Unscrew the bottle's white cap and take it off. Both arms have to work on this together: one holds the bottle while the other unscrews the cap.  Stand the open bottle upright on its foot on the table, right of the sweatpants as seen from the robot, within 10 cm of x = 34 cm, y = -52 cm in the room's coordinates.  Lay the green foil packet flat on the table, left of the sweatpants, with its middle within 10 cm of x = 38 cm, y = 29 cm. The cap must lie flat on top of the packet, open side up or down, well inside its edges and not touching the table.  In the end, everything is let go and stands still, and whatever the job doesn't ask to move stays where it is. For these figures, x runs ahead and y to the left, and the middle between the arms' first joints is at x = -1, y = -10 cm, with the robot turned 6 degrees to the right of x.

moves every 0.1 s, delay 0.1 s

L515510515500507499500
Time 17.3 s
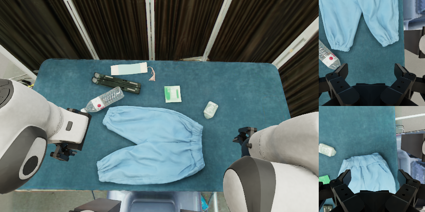C568 R562641264498600501484500401085e546559146 L437645279499600500486500401085e421558162

L530520529500515498500
L544530542499521497500
L553539549497524496500
L556543554495525496500
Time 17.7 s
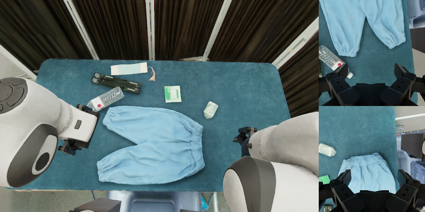C568 R562641264498600501484500401085e546559146 L443647285501600504473504404085e421556169

L556543557495526496500
L555543558495526497500
L554541558495525497500
L554541558496525496500
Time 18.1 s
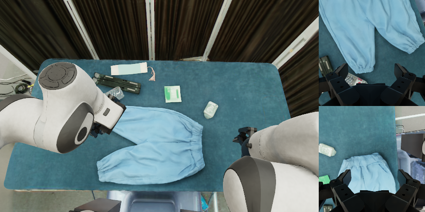C568 R562641264498600501484500401085e546559146 L459658299504600501449503414085e425551192

L554540557497525496500
L554540557497525496500
L555541556497525496500
L556541557497525496500
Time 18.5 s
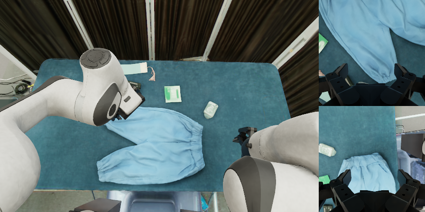C568 R562641264498600501484500401085e546559146 L474668313507600498429504429085e433552214

L556541557498525495500
L556542558498525495500
L556543557498526495500
L555544557498526495500
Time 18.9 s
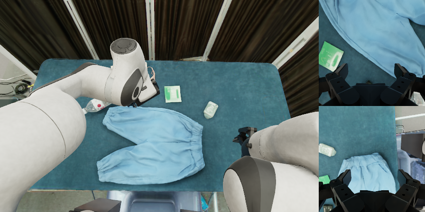C568 R562641264498600501484500401085e546559146 L487676326509599495416505446085e440558231

L555546555497525495500
L553548553497525496500
L552549553497525496500
L546547548497524497500
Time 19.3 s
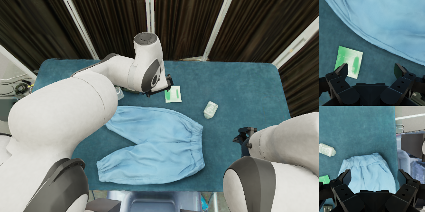C568 R562641264498600501484500401085e546559146 L504689342512599492404510472085e449574250

L540545545497522497500
L530537536498517498500
L522529530499514499500
L513519520499509500500
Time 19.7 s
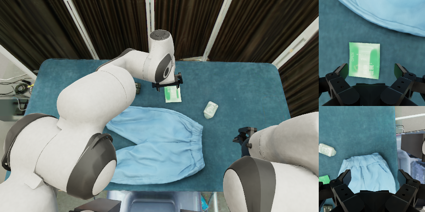C568 R562641264498600501484500401085e546559146 L515699352514598488401513490085e454589262

L506510512499506501500
L502505506499504501500
L500503503499503501500
L500503501499503502500
